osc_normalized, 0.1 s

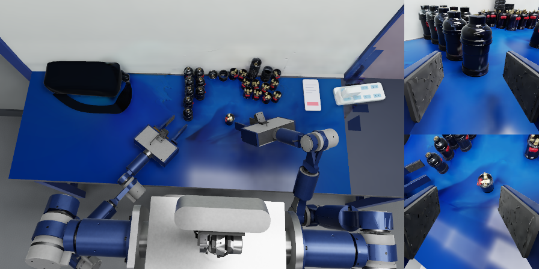R 403 -107 180, 43 48 -77, 42 -86 -30, 54. L 444 139 38, 79 -58 -21, -59 -81 1, 56. Camera 1 37 1297, 30 0 -95, 5 -100 1

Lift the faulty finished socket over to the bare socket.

[0.000, 0.000, 0.000, 0.000, 0.000, 0.000, -0.26, 0.012, -0.010, -0.005, 0.000, 0.000, 0.000, -0.26]
